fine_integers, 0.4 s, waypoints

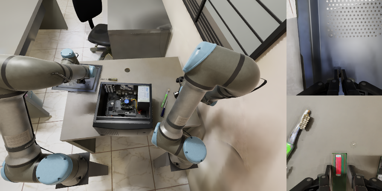R 429 -438 16, 0 -1 -100, 6 -100 1, 36. L 639 330 36, 1 0 -100, 98 -18 1, 8. Camera -59 -14 980, 48 -12 -87, -13 -99 6
42946,-43846,1584,31335,994,29,3560,63893,32988,3640,24064,20129,78,786

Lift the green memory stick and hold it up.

42948,-43847,1594,31332,999,35,3558,63804,33076,2923,24068,20164,51,8
